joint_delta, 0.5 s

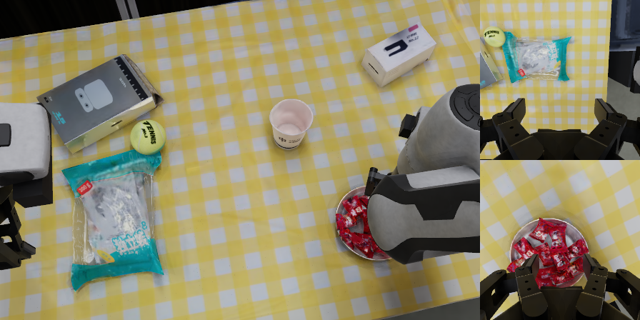R joints 14 -4 -18 -166 -5 162 -18, 343 -266 77, 0 0 -100, -45 -89 0, 56. L joints 0 -41 1 -154 0 113 45, 332 252 321, 2 -2 -100, -100 -1 -1, 85. Camera 114 35 880, 40 -6 -91, -16 -99 0

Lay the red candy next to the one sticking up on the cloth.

R524638468684685249279480
